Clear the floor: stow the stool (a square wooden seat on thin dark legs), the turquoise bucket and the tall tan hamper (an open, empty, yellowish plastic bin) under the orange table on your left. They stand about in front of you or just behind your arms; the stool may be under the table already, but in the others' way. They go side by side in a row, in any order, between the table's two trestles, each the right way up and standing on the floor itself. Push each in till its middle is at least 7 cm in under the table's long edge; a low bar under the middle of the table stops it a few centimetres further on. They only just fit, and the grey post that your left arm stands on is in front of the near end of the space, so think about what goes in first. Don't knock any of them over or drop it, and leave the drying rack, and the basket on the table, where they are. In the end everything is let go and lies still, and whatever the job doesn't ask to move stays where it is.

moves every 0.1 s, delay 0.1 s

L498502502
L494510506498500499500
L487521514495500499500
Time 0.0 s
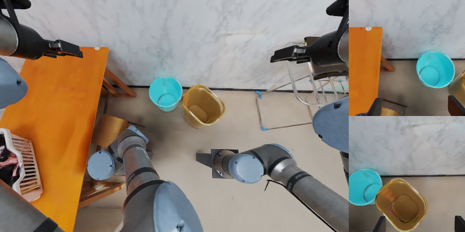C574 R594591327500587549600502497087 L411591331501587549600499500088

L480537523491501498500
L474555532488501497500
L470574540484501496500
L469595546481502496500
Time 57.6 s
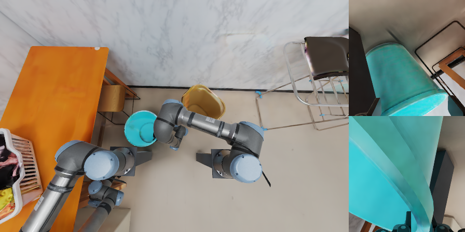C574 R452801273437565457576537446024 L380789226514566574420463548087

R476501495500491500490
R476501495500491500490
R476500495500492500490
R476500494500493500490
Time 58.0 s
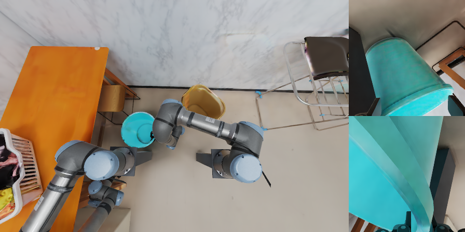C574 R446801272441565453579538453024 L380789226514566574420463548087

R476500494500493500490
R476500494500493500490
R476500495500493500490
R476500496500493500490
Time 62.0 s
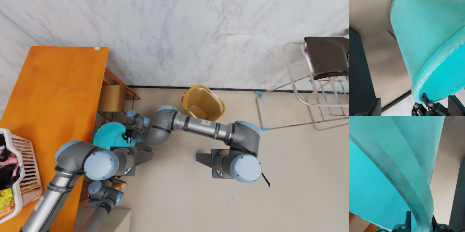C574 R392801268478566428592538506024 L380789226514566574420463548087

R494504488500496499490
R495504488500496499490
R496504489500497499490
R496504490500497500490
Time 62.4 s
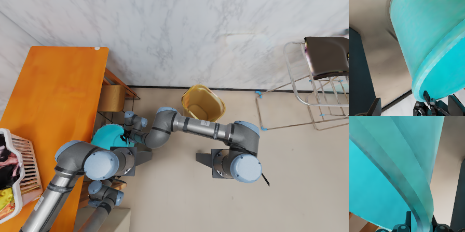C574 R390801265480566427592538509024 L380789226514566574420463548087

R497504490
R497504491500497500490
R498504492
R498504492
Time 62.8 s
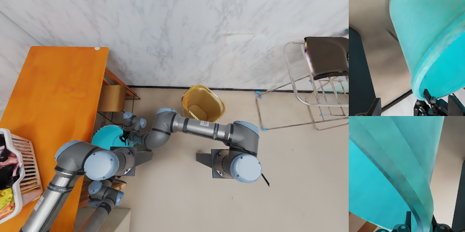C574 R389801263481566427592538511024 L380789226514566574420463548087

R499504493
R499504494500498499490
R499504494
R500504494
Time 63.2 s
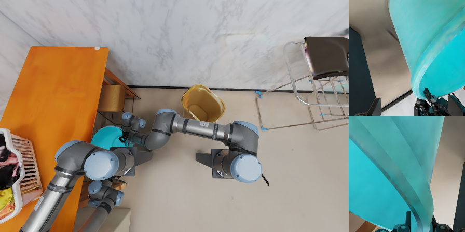C574 R388801262482566427592538512024 L380789226514566574420463548087

R500504494
R500504495
R500504495500498499490
R500504495
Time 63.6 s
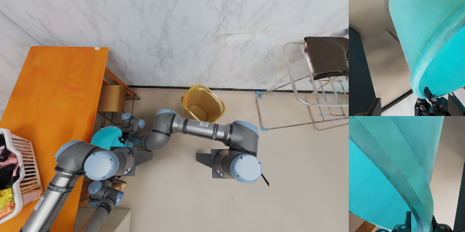C574 R388801261483566427592538513024 L380789226514566574420463548087

R500504495
R500504495
R500504495
R500504495
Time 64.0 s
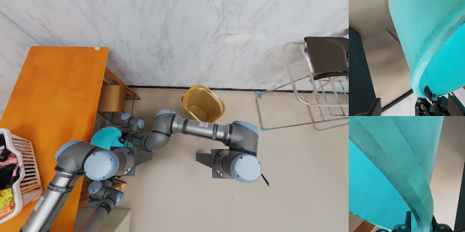C574 R387801261484566426591538514024 L380789226514566574420463548087

R501504495
R502504496
R502503497
R502503498
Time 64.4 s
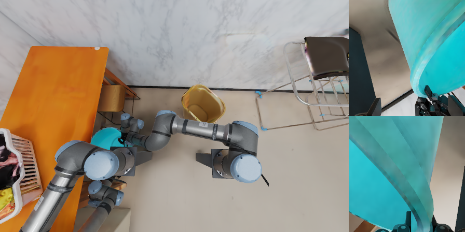C574 R387802260484566426591538514024 L380789226514566574420463548087

R502503498
R502503498
R502503498
R502503499
R501502500
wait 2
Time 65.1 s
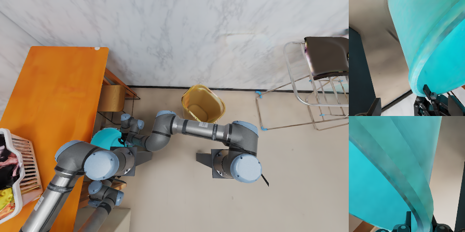C574 R387802259485566426592537514024 L380789226514566574420463548087

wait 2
R501500500500499500540
R501500500500499500540
R500500500500499500540
R500499500500500500540
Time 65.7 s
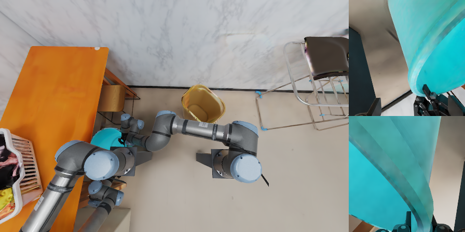C574 R387802259485566426592537515030 L380789226514566574420463548087

R500499500500500500540
R500500500500500500528
R500500500500500500513
R499499500500500500510
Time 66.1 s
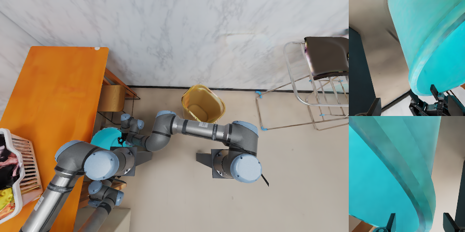C574 R387803259485566426592537515068 L380789226514566574420463548087

R499499500500500500506
hold
hold
hold
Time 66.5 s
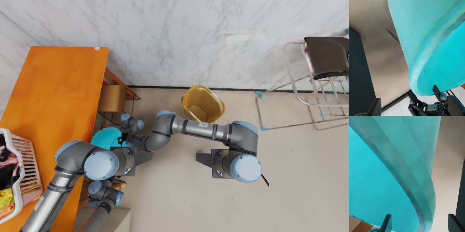C574 R387802259485566426592537515074 L380789226514566574420463548087

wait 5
R501497504500500500514 L500504505500500500487
R502494507500500500514 L501508509500500500487
R502491510500500500514 L501511514500500500487
R503489514500500500514 L502514517
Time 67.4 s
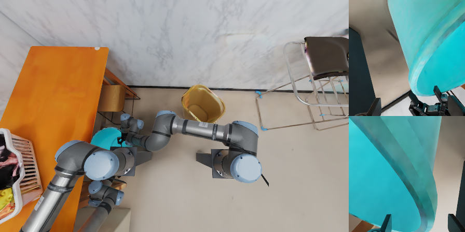C574 R387801260485566426592537515084 L381790227514566574421463548080

R503488515 L502515519500500500495
R503488515 L502516519
R504488515 L502516519
R503489514 L501514518
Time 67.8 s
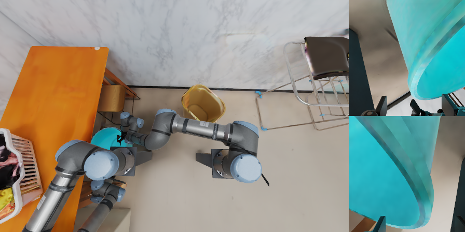C574 R388799263486566426592537515087 L381793231514566574421463548074

R503489513 L501513517
R503490513 L501512516
R503491512 L501512515
R503492511 L501511513
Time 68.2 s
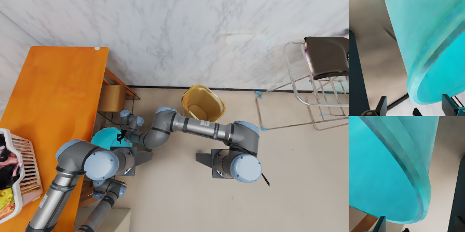C574 R388796266486566426592537515087 L381796235514566574421463548075

R503492510 L501510512
R502493509 L501509511
R502494509 L501508510
R502494508 L501508509
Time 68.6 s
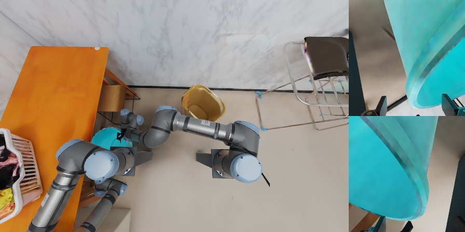C574 R389794268486566426592537515087 L382798238514566574421463548075

R502495507 L501507508
R502495507 L501506508
R502496506 L500506507
R501496506 L500505506
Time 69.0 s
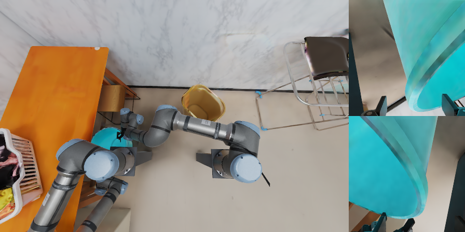C574 R389793269486566426592537515087 L382800240514566574421463548075

R501497505 L500505506
R501497505 L500504505
R501497504 L500504505
R501497504 L500504504
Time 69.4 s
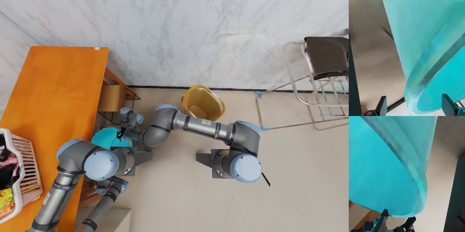C574 R389792270486566426592537515087 L382801241514566574421463548075

R501498504 L501504504
R502498504 L501503504
R502498504 L501503504
R502498504 L500503504
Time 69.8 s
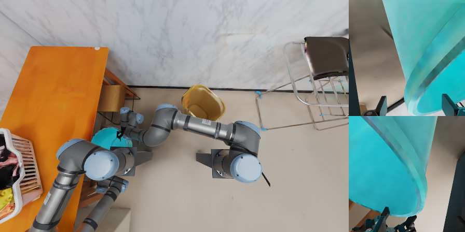C574 R389792271486566426592537515087 L382802242514566574421463548075

R501498504 L500503504
R501498504 L500503504
R501498504 L500503504
R501498504 L500503503
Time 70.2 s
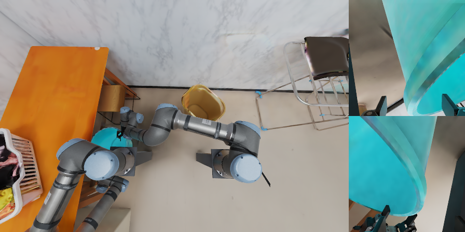C574 R390791271486566426592537515087 L382802243514566574421463548075

R501498503 L500503503
R501498503 L500502502501500501460
R501499502 L500502502501500501460
R501499502 L500501501501500501460
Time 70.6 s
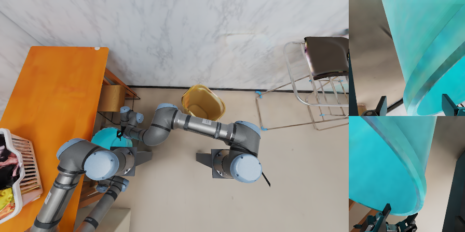C574 R390791272486566426592537515087 L382803243514566574421463548075

R501500502
L500501501500500500460
L500500500500500500460
L500500500500500500465
